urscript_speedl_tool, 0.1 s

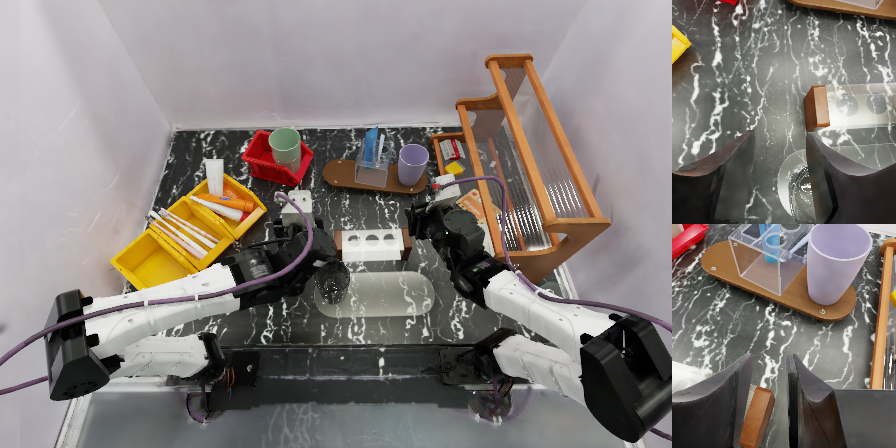R 169 690 451, -29 22 93, 96 2 30, 27. L -75 665 359, 7 48 87, 100 -9 -3, 38. Camera 849, -2 86 51, 100 2 0

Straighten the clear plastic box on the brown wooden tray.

speedl(in_tool([-0.050, -0.021, 0.095, -0.36, -0.17, 0.05]), a=5) # right
rq_move(182) # right
speedl(in_tool([0.057, -0.026, 0.091, -0.27, 0.00, 0.21]), a=5) # left
rq_move(146) # left
